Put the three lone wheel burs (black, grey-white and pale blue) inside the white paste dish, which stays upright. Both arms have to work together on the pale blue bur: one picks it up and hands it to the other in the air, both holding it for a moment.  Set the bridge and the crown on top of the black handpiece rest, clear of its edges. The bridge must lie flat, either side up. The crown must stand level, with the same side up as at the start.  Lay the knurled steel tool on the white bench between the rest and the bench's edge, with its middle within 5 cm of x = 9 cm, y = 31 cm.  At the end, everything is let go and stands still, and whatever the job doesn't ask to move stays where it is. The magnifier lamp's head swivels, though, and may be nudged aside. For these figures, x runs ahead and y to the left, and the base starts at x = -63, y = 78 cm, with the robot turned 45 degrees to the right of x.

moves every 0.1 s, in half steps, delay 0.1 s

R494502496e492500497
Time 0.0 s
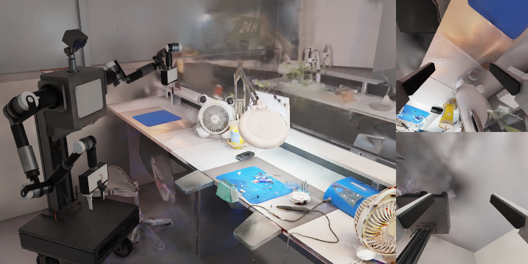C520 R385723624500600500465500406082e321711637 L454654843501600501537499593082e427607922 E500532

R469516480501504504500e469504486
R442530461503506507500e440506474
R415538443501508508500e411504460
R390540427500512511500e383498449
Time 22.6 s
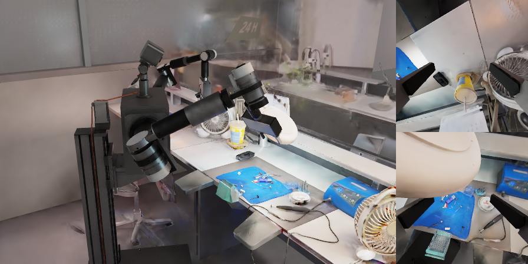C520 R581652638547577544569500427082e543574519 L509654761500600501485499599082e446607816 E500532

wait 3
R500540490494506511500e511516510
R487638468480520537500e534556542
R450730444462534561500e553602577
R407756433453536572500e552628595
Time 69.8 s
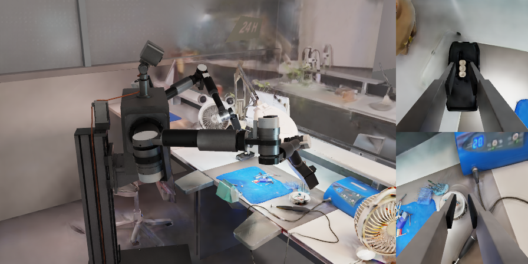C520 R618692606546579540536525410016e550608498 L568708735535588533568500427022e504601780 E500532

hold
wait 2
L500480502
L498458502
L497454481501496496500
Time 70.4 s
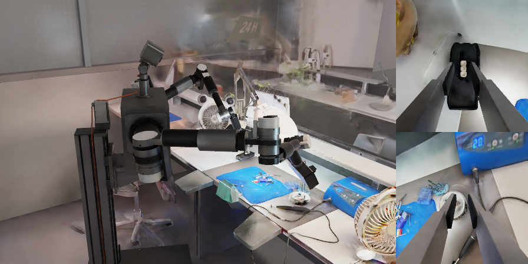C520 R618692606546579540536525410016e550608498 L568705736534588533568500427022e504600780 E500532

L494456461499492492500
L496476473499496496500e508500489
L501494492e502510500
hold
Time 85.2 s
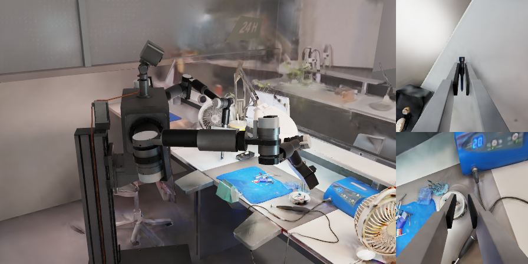C520 R618692606546579540535525410016e550608497 L531712724491598482409499540007e482619803 E500532

hold
hold
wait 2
L500506500e500504500
L500520498e502514498
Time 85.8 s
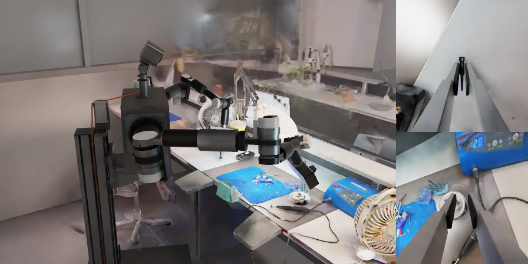C520 R618692606546579540536525410016e550608498 L531712724491598482409499540007e481620804 E500532

L500522498e502516498
L498510500e502508498
hold
hold
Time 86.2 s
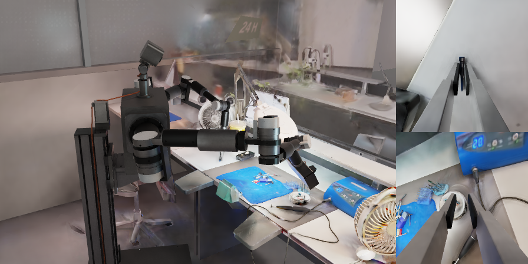C520 R618692606546579540536525410016e550608498 L530715724491598482409499541007e481622804 E500532

hold
hold
L500500500500500500515
L500500500500500500515
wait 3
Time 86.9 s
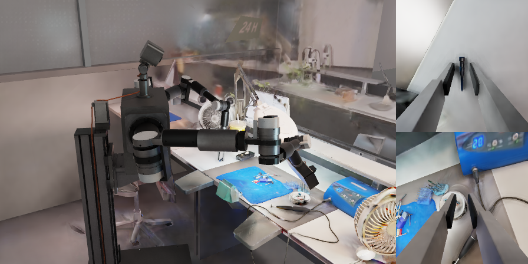C520 R618692606546579540536525410016e550608498 L530715724491598482409499541022e481621804 E500532

hold
L500482500
L500462500
L502432498
L502412498
L506446501
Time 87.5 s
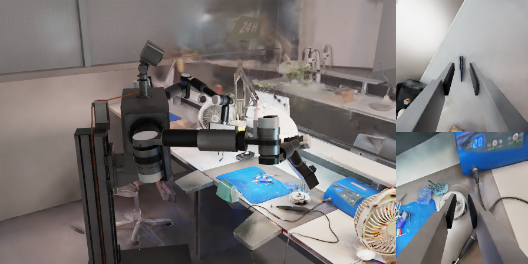C520 R618692606546579540536525410016e550608498 L530702724490598482409498541022e480618804 E500532

L506486501e498506502
Le500512502
hold
hold
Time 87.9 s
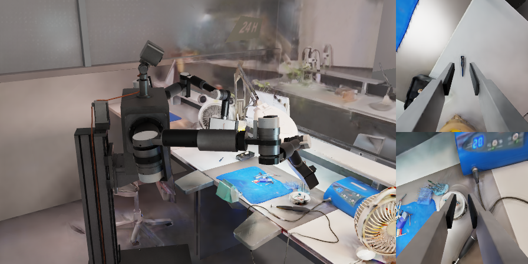C520 R618692606546579540536525410016e550608498 L531700724491598482409499541022e480617804 E500532

hold
hold
hold
hold
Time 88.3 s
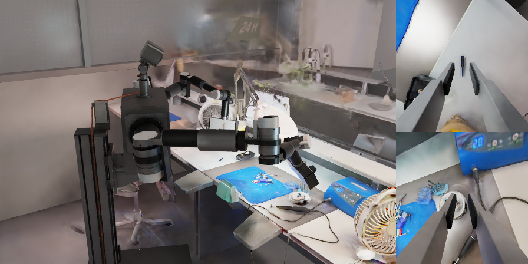C520 R618692606546579540536525410016e550608498 L531700724491598482409499541022e480617804 E500532

hold
hold
hold
hold
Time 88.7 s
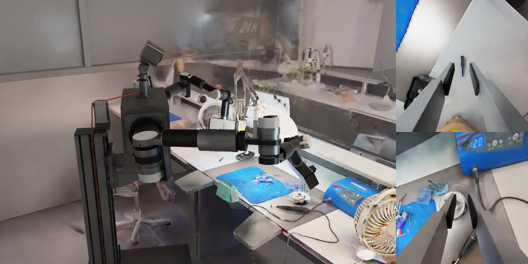C520 R618692606546579540536525410016e550608498 L531700724491598482409499541022e480617804 E500532

hold
hold
hold
hold
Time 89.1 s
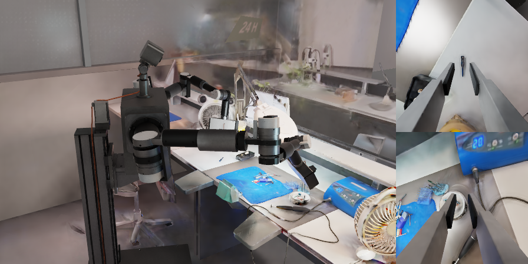C520 R618692606546579540536525410016e550608498 L531700724491598482409499541022e480617804 E500532

done
